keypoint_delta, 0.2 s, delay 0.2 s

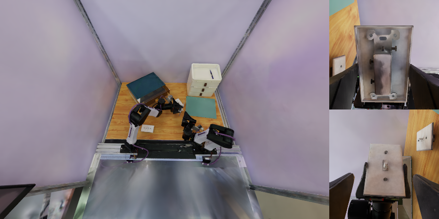R 174 801 408, 26 1 97, 1 100 -1, 85. L 142 808 478, 99 6 13, 5 -100 3, 69. Camera 954, 0 86 50, 100 0 0

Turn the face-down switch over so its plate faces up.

R500500500 L503497498496504507503478509
